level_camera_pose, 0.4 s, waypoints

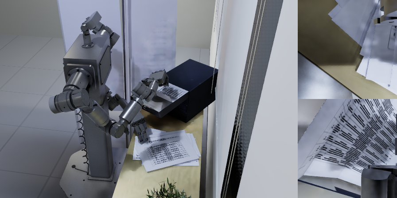R 62 1078 1685, 16 98 13, -62 21 -76, 70, tips -59 -53 144, -79 -133 144, -54 -151 141, -6 -90 64. L -88 1348 1564, -11 99 -4, 83 7 -55, 95, tips -60 62 142, -80 167 130, -60 197 128, -11 105 32. Camera 1374, 0 56 83, 100 0 0
R516770671516598513438521424070t500500500i500500500m500500500r500500500 L478837641489599496583507445095t500500500i500500500m500500500r500500500

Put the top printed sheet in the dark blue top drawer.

R515767668496600505427500431086t500505502i495492502m496492502 L478837641489599496583507444096m501499500
